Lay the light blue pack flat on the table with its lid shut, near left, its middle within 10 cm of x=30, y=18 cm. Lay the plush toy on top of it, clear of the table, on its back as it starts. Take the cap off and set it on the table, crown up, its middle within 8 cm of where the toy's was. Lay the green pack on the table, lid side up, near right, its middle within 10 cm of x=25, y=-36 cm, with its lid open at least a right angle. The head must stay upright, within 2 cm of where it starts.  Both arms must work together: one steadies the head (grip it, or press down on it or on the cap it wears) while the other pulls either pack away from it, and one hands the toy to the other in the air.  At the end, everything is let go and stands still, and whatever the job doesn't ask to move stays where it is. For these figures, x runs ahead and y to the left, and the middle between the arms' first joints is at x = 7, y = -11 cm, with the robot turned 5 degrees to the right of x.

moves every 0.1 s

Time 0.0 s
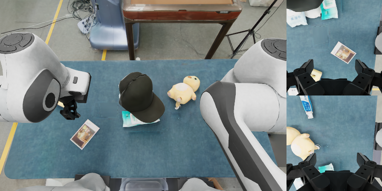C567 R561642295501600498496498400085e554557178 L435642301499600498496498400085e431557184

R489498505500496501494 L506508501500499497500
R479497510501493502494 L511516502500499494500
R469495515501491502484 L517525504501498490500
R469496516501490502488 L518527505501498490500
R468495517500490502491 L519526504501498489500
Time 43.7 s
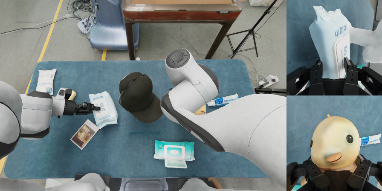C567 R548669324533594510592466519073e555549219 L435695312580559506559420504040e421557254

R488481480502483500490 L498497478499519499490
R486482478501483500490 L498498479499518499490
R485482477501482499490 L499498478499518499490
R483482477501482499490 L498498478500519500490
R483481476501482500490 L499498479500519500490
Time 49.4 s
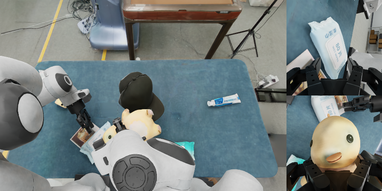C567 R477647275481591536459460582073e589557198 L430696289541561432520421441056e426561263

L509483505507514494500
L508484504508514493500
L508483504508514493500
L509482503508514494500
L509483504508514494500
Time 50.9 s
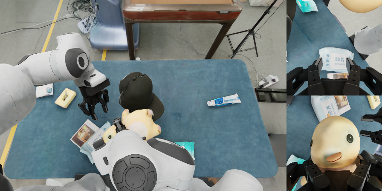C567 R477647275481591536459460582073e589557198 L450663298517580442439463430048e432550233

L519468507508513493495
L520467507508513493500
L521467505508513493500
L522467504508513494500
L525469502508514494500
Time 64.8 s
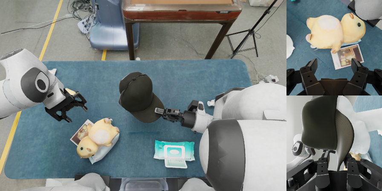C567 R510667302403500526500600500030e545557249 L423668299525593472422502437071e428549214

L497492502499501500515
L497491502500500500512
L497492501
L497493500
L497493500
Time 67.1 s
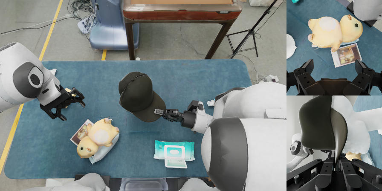C567 R510668302403500526499600500006e547557248 L422663300525593472422502437085e428549213

hold
hold
R500488500
R500477500
R501461500
R501455499
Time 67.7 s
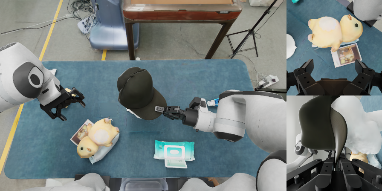C567 R510657303403499526499600500006e562552232 L422663300525593472422502437085e428549213

R502452500499501499494e588503407
R504452501e561514416
R517461509499503496494
R527471516499504494494
R532482520498505493494
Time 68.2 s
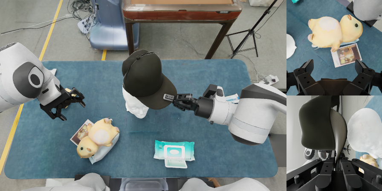C567 R519636308405505531506600500006e587556197 L422663300525593472422502437085e428549213

R529489517498504494494
R527497516498504493494
R516497510499502496494
R518501511497502495494
R522508512496503493494
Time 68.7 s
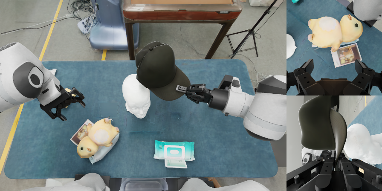C567 R532635315409517537517598497006e585557194 L422663300525593472422502437085e428549213

R532509519496504490494
R518502511497502495494
R514512509495501493494
R517520510494502490494
R521520512494502489494
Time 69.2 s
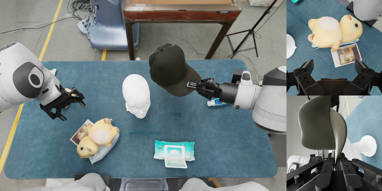C567 R544641322415535540533594489006e581554199 L422663300525593472422502437085e428549213

R515520511494501489494
R515527509492501487494
R511522507494501490494
R508521507494500491494
R510527506492500489494
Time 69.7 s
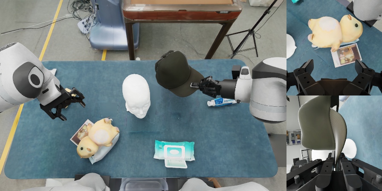C567 R551653326425555536551584479006e576551208 L422663300525593472422502437085e428549213

R508524505493500490494
R504523506495499492494
R506527505495501492494
R506528503495501493494
R500525503497500497494
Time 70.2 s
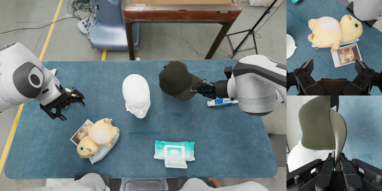C567 R554666328434569530563572471006e570550220 L422663300525593472422502437085e428549213

R499519503
R501523501500500500494
R499516502
R497510503
R499509501
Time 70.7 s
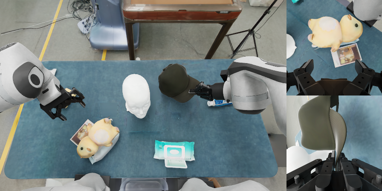C567 R555674329435569530563572471006e566550228 L422663300525593472422502437085e428549213

R499512499
R498510500
R498505501
R499505501
R499506501
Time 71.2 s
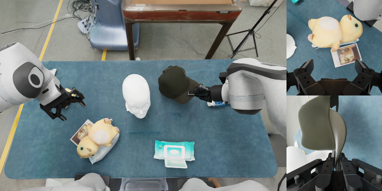C567 R555678328435569530563572471006e564551232 L422663300525593472422502437085e428549213

R499508501
R499508501
R499504501
R499501500
R498500501
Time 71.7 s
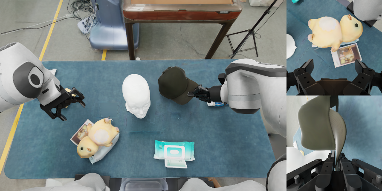C567 R555680329435569530563572472006e562551235 L422663300525593472422502437085e428549213

hold
hold
hold
hold
hold
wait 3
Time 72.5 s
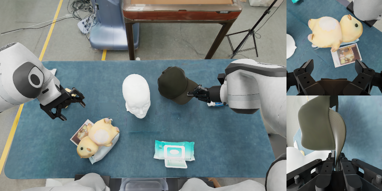C567 R554680329434569530563572471006e562552235 L422663300525593472422502437085e428549213

R502502499500500500514
R504504498
R507509496500500500506
R509513496
R512518495
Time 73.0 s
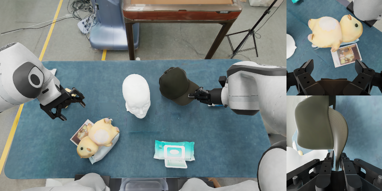C567 R557684327434569530563572471013e560553239 L422663300525593472422502437085e428549213

R513520495
R513522495500500500507
R512523495499500500507
R511524495499500500509
R510524497
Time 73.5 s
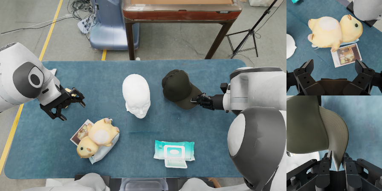C567 R564696324434569530563572471022e556558252 L422663300525593472422502437085e428549213

R508523497500500500506
R506522498
R504518498500500500505
R504515499
R503511499
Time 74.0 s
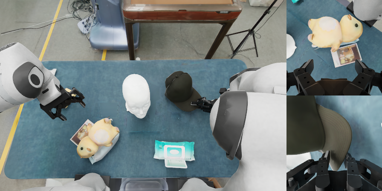C567 R567705323434569530563572471029e554564262 L422663300525593472422502437085e428549213

R502508500
R504504498500500500513
R508502496500500500513
R514499493500500500513
R517498490500500500505e513498498
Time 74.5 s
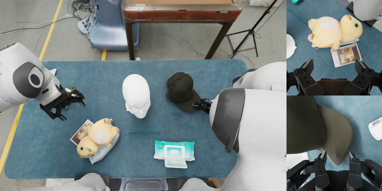C567 R571707321435570530563572471044e555565262 L422663300525593472422502437085e428549213

R518490490500500500511e515493491
R518482490500499501508
R512465493499499501526
R507455495499500501521
R502459496499500500529
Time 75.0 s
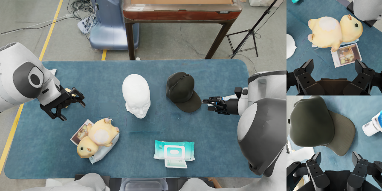C567 R578692319434568531562573472070e561558251 L422663300525593472422502437085e428549213

R501470495499500499520
R501490495498500499512
R500498499
R500503498
R500502499
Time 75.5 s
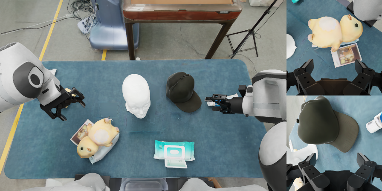C567 R578687318435569530563572471085e564554242 L422663300525593472422502437085e428549213

hold
hold
hold
hold
hold
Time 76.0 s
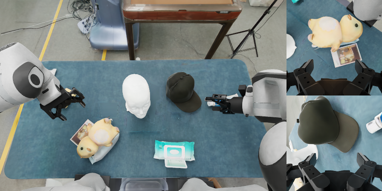C567 R578687318435569530563572471085e564554242 L422663300525593472422502437085e428549213

hold
hold
hold
hold
hold
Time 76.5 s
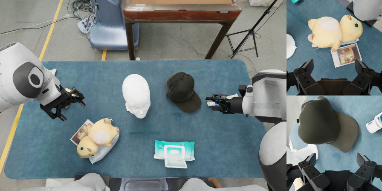C567 R578687318435569530563572471085e564554242 L422663300525593472422502437085e428549213

hold
hold
hold
hold
hold
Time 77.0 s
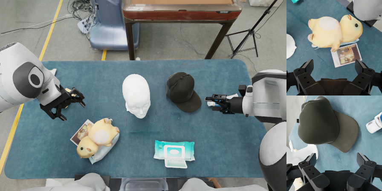C567 R578687318435569530563572471085e564554242 L422663300525593472422502437085e428549213

done
